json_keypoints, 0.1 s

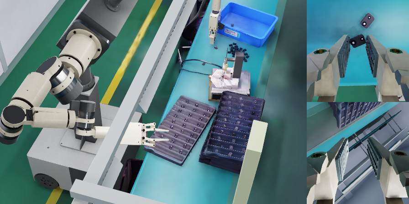R 592 -468 289, 81 49 -32, -22 77 60, 24. L 588 442 39, 0 0 -100, -3 -100 0, 20. Base. Head 0 60. Camera 925 -1649 1761, -21 66 -72, 95 30 0
{"right": {"points": [494.3, -526.5, 327.8, 596.6, -485.1, 275.8, 586.8, -451.2, 302.1]}, "left": {"points": [587.9, 442.5, 158.9, 587.8, 422.4, 38.9, 589.0, 462.4, 38.9]}, "base": [0.0, 0.0, 0.000], "head": [0.001, 1.046]}

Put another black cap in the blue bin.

{"right": {"points": [494.3, -526.2, 327.6, 596.8, -485.0, 275.6, 587.0, -451.0, 302.0]}, "left": {"points": [590.5, 448.9, 163.9, 590.5, 438.8, 43.9, 591.2, 458.8, 43.9]}, "base": [-0.1, 0.0, 0.000], "head": [0.001, 1.048]}
